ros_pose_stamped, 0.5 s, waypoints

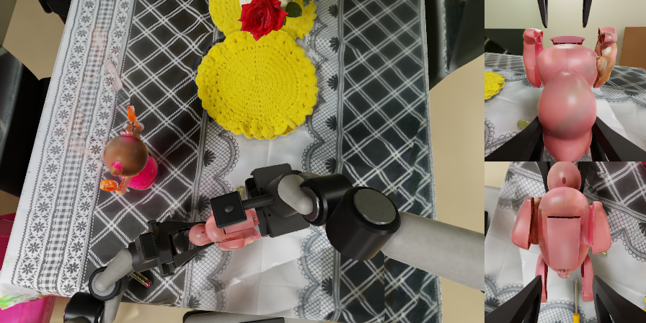R 450 26 172, -5 33 -94, 99 17 0, 44. L 432 117 89, 19 -98 6, -98 -20 -1, 36. Base. Camera 359 96 804, 28 -8 -96, -11 -99 5
right_pose: {position: {x: 0.4504, y: 0.0261, z: 0.1716}, orientation: {x: -0.635, y: -0.753, z: -0.112, w: 0.130}}
right_gripper: {position: 0.0440}
left_pose: {position: {x: 0.4321, y: 0.1170, z: 0.0888}, orientation: {x: 0.528, y: -0.437, z: 0.565, w: 0.459}}
left_gripper: {position: 0.0361}
base: {forward: 0.0000, left: 0.0000, turn_left: 0.000}

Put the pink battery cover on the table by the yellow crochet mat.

right_pose: {position: {x: 0.4484, y: 0.0358, z: 0.1420}, orientation: {x: -0.640, y: -0.748, z: -0.109, w: 0.135}}
right_gripper: {position: 0.0447}
left_pose: {position: {x: 0.4304, y: 0.1176, z: 0.0870}, orientation: {x: 0.530, y: -0.438, z: 0.562, w: 0.460}}
left_gripper: {position: 0.0000}
base: {forward: -0.0002, left: 0.0002, turn_left: 0.000}
